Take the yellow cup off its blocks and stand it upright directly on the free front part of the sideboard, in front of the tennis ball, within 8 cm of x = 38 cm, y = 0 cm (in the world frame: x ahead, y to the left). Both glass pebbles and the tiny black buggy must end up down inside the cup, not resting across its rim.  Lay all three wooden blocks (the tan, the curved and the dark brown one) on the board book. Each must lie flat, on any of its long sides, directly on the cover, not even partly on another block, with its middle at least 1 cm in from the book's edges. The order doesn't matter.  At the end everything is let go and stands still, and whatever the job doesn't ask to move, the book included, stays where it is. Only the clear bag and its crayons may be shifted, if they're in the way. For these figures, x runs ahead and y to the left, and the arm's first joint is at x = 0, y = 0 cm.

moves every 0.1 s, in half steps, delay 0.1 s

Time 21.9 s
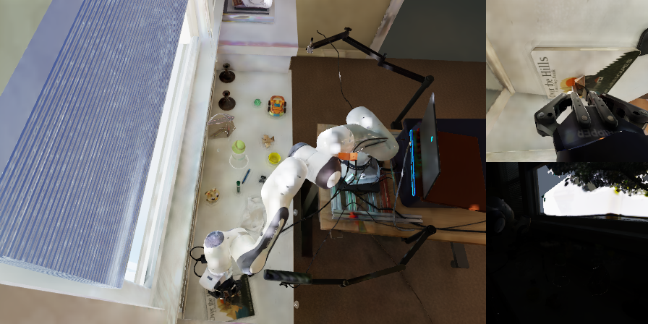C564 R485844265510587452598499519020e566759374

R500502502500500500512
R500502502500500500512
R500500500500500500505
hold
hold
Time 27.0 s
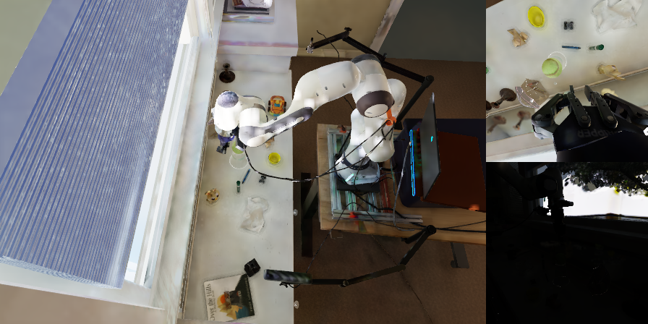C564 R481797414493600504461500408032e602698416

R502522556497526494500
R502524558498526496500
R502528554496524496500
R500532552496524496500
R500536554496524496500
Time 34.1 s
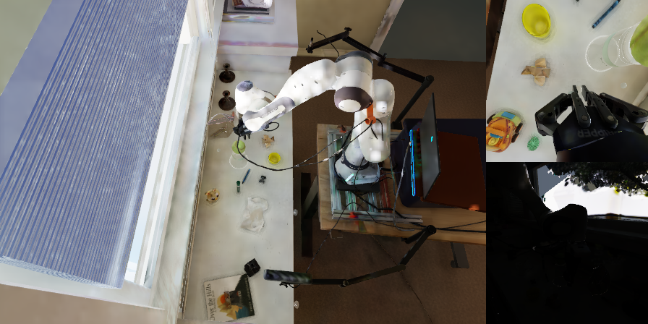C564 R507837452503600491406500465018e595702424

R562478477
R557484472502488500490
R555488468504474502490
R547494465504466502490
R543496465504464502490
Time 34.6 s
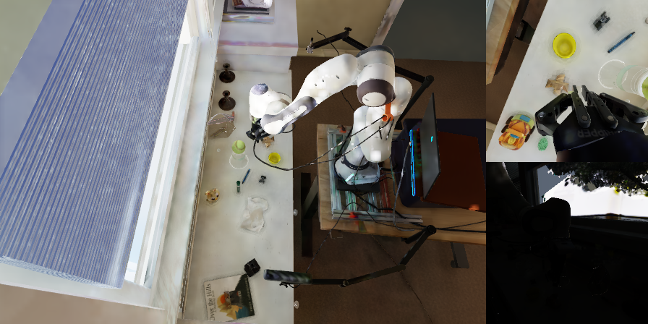C564 R522833444504600493412500453018e610696423

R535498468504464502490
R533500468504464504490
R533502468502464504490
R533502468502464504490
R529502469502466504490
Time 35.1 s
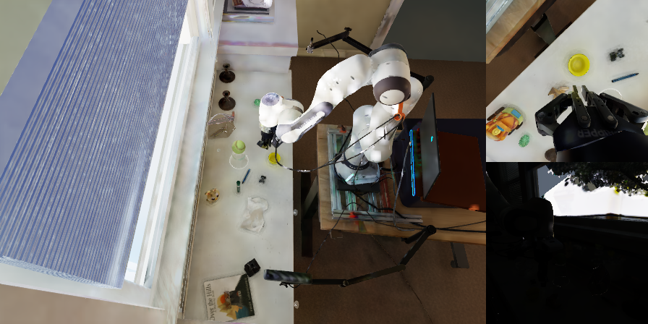C564 R531833435503600498434500425018e620693423

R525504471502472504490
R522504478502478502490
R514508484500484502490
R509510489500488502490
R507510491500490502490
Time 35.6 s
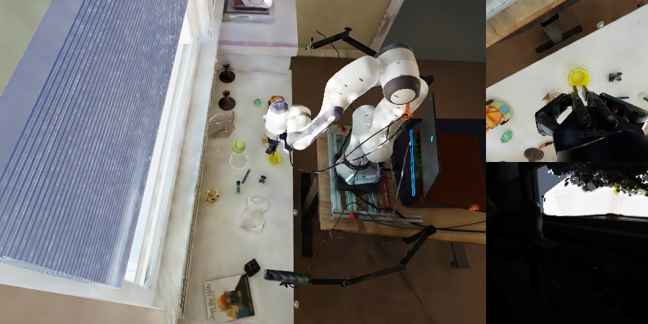C564 R537834429502600499452500412018e626693423

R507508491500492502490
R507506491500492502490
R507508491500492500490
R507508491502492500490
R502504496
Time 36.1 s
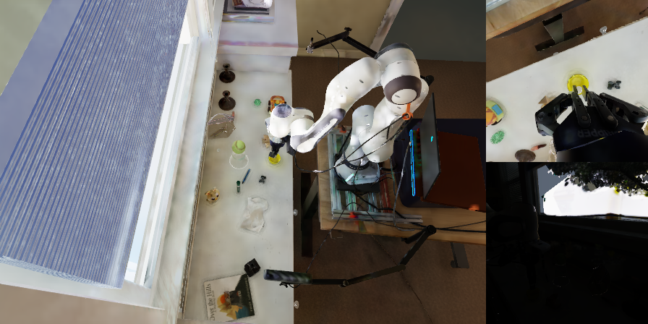C564 R539836426501600500459500409018e626693423

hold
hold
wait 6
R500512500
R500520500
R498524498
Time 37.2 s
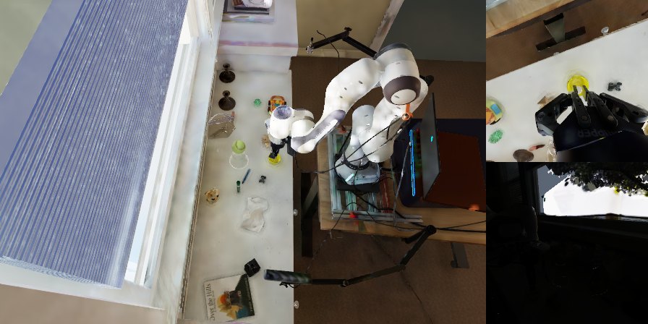C564 R540838426501600501460501408018e625693423

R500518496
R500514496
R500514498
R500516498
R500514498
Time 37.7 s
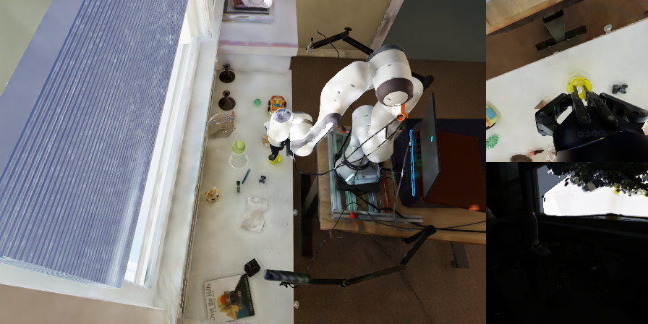C564 R539843426501600501460501408018e620693422

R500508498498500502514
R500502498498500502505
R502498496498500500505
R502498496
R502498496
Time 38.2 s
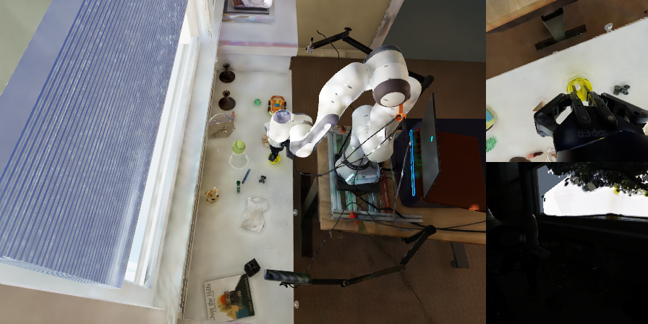C564 R539844426500600500460500408023e618694422

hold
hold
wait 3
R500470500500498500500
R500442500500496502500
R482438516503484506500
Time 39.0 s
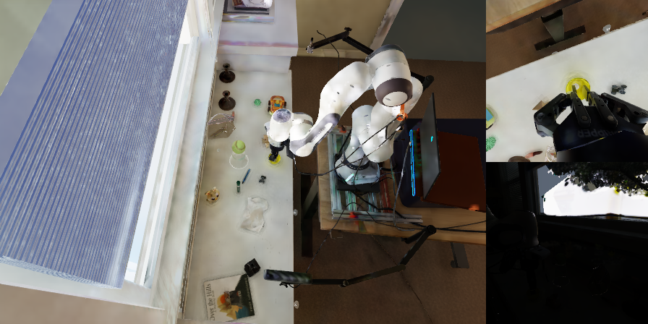C564 R539841425500600500461500408023e620693422

R465462532505476510500
R448490540505472512511
R442492538505468512511
R442492538503466514508
R442492538501466514500
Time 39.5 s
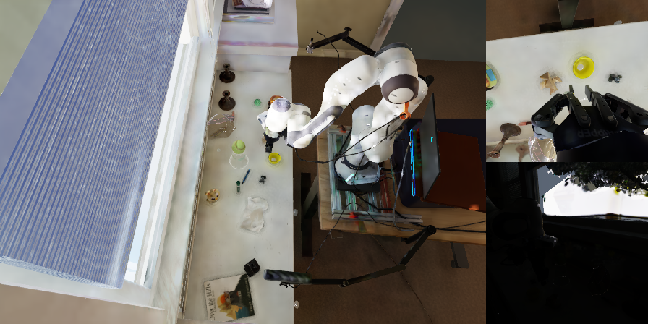C564 R528832433490599502486500401034e624693424

R443496536499466514500
R441498534499466514500
R441500532498466516500
R443504532497466514500
R443504530497466514500
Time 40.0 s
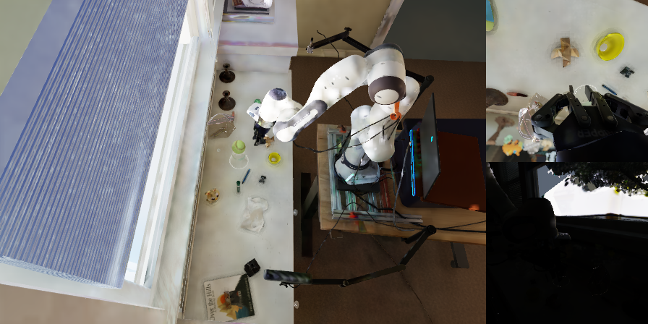C564 R514830442477597496519500402034e615694424

R441504530496466515500
R441506528493466513500
R439506531493466513500
R434506527493466513500
R434508521491466513500
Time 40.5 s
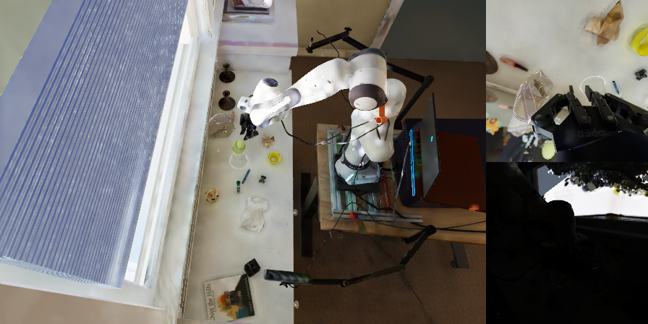C564 R499831450468593483549501413034e601699422

R431508511491468511500
R430506503491470509500
R432508483495480507500
R435510473496488504500
R443512470498492502500
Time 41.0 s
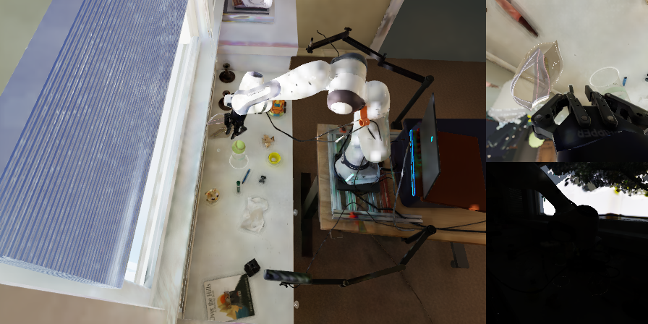C564 R482832449467589468569500428034e588706424

R464510484
R477518492
R485524490
R481528488
R483526494
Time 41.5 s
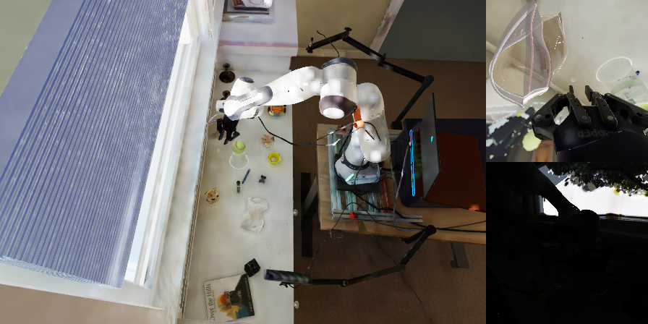C564 R474836444467588467571500430034e582710423

R487518495
R489514495
R490514497
R490516497
R490516497
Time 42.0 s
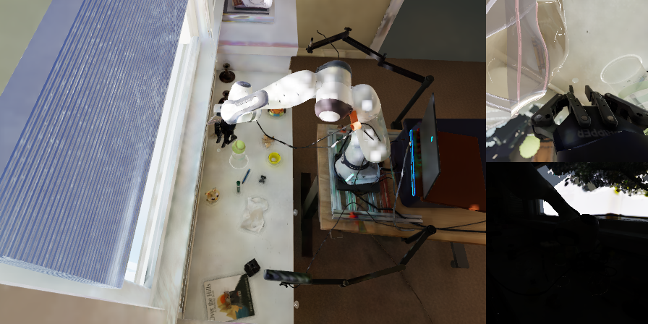C564 R472840442467588467571500430034e578713422

R492514497
R496508500
R498504502
R498502502
hold
R498504500
R498504502
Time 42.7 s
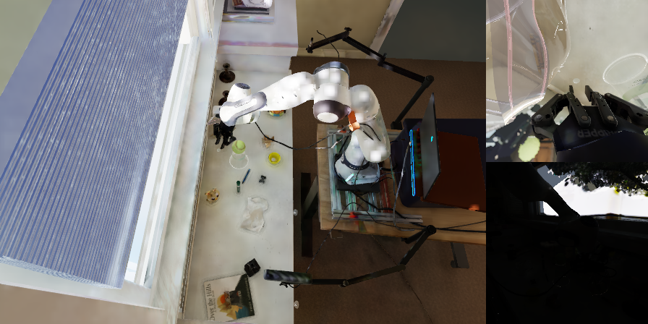C564 R471841442467588467571500430034e577714422

hold
hold
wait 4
R500506498
R498510496
R495514494
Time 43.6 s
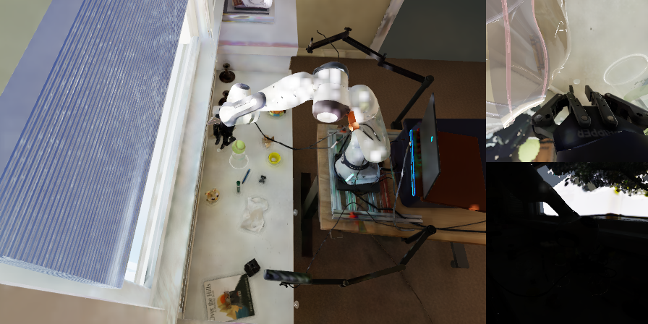C564 R470842442467588467571500430034e576715422

R493514495
R494512497
R496512496500498502500
R496512496
R493512495
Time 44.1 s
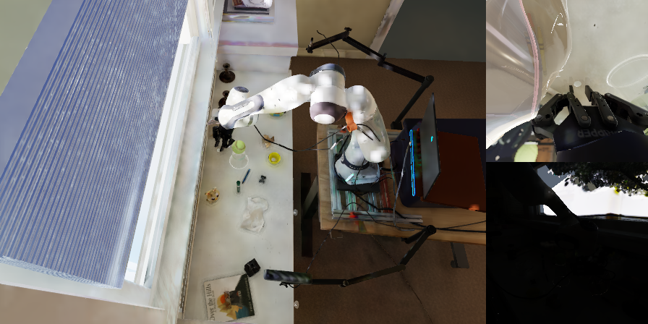C564 R469846441467588467571500430034e574717422

R493512495
R494508497
R498508500
R498506500
R500508500
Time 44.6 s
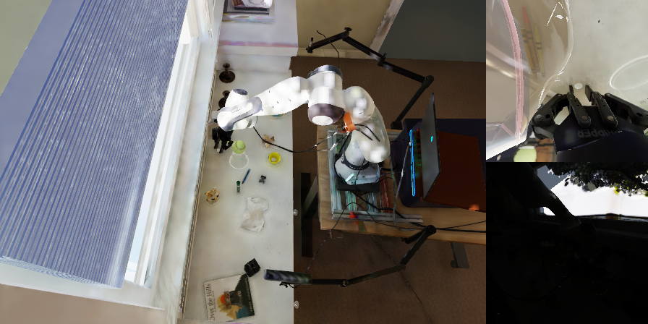C564 R468848440467588467571500430034e573718422

R498508500
R498508500
R498508500
R500512500
R500500500
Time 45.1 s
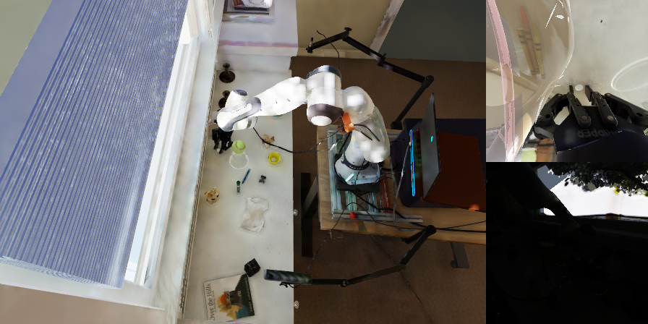C564 R468850440467588467571501430034e572719422

hold
hold
hold
R500500500500500500466
R500500500500500500466
R500500500500500500469
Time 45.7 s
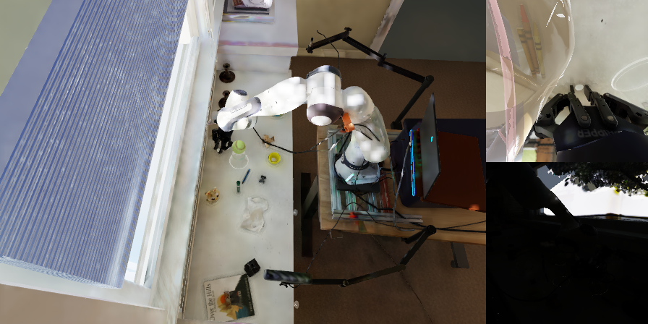C564 R468849440467588467571501430026e572719422

R502502500500500500480
R502502500500500500482
R502502500500500500482
R513484509500500500482
R524464516
R554440533
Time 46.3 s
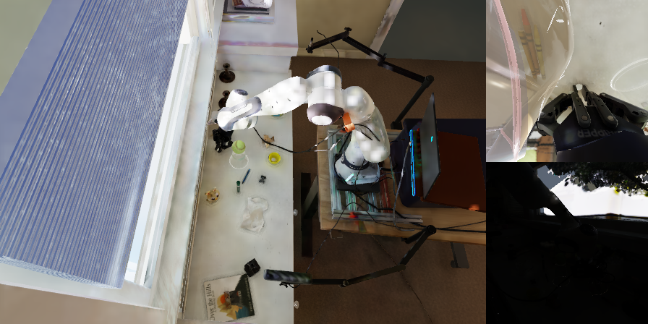C564 R469848441467588467571501430018e574717423

R577426540
R593430544
R590434537
R580452516504504496490
R573466502509508489490
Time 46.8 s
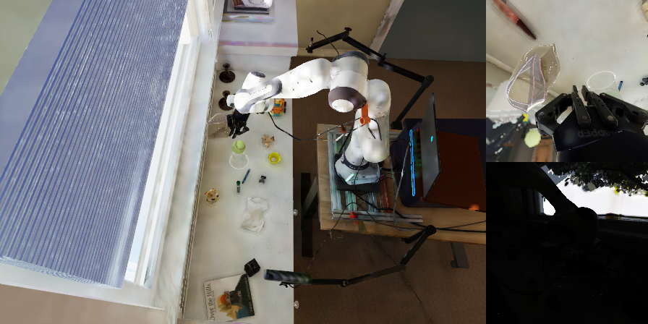C564 R489832451467588467571501429018e592704425

R564474495511510489490
R563482485511512489490
R568490479511512487490
R567494471512512485490
R561496465512514485490
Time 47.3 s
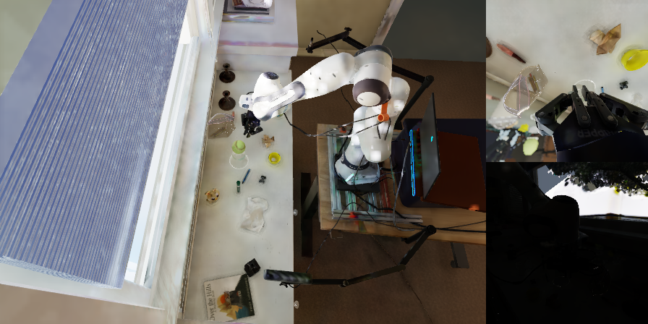C564 R506828448474594479563500423018e608696424

R561502467512514485490
R561506465512512485490
R556510462511512487490
R557512464510514485490
R557514466510514485490
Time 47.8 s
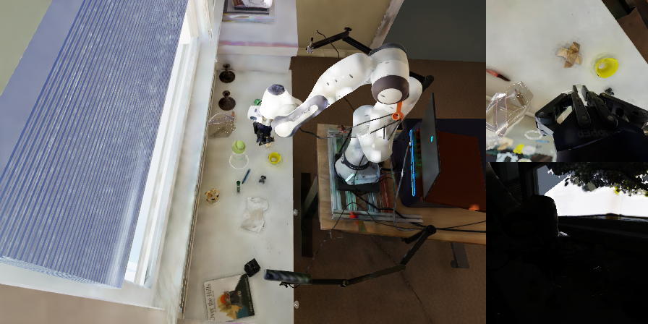C564 R522830438486599490554499416018e620693424

R551514466511512487490
R543512469507510489490
R536512476505508491490
R528508481503506492490
R523504488503506494490
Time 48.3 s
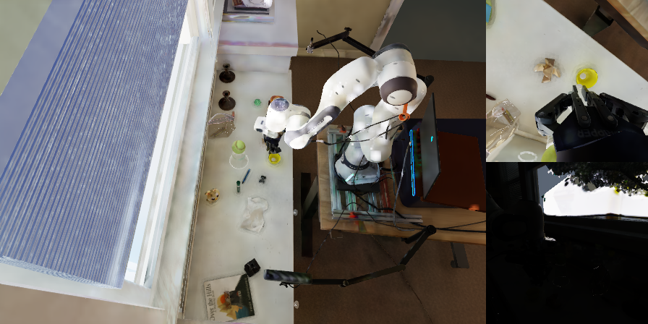C564 R534835430497600498546499411018e624693422

R513500493
R510502495
R512504495
R511504493502502500490
R509502493
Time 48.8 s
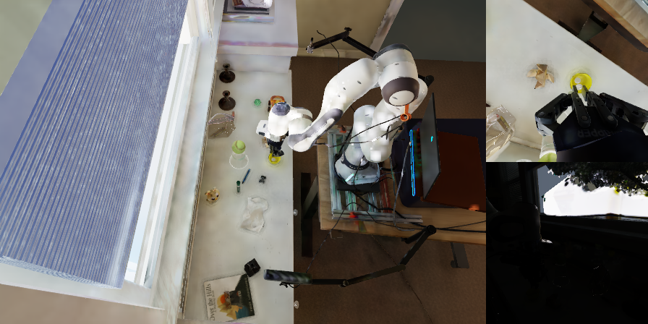C564 R537836428499600499544499410018e625693422

R509502493
R509504493502500498490
R508502495
hold
hold
